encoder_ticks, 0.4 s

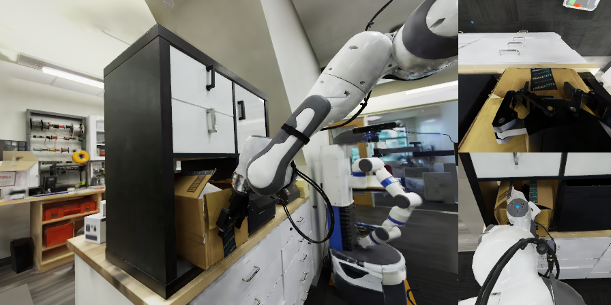R joints 10 31 -9 -109 6 164 1, 733 18 117, 41 -3 -91, 5 100 -1, 88. Camera 367 522 356, 57 -82 6, -82 -57 -5
2167,2398,1947,806,2117,3919,2061,88

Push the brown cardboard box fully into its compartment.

2143,2464,1968,905,2128,3903,2039,88
